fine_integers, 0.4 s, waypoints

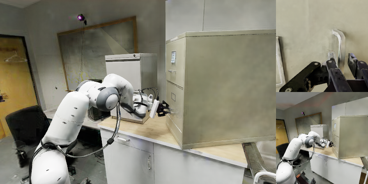R 798 -209 218, 58 -74 -34, -20 27 -94, 29. Camera -173 -551 640, 81 54 -24, 54 -84 -5
79753,-20879,21763,-7425,21781,-15256,2942

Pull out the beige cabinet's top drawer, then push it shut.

76082,-16540,24983,-7405,21671,-15417,3870
